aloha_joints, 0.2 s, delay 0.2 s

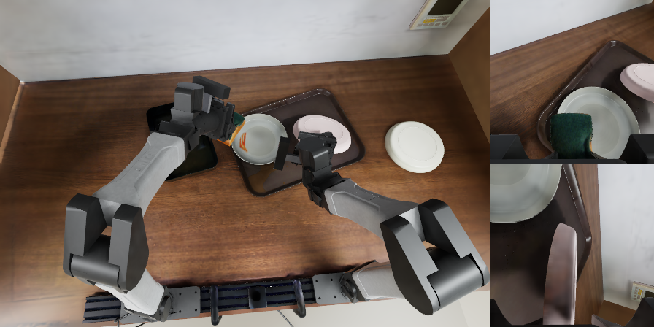R joints 18 94 36 23 29 -69, 391 -244 92, 83 -24 -51, 48 -17 86, 49. L joints -18 108 76 -10 21 5, 446 45 123, 55 -56 -62, -60 -78 17, 35. Camera 69 21 787, 37 -3 -93, -9 -100 -1
[-0.310, 1.885, 1.330, -0.171, 0.373, 0.089, 0.48, 0.317, 1.634, 0.622, 0.394, 0.514, -1.207, 0.66]

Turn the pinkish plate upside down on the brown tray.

[-0.310, 1.885, 1.330, -0.171, 0.373, 0.089, 0.40, 0.299, 1.703, 0.711, 0.067, 0.394, -1.102, 0.69]
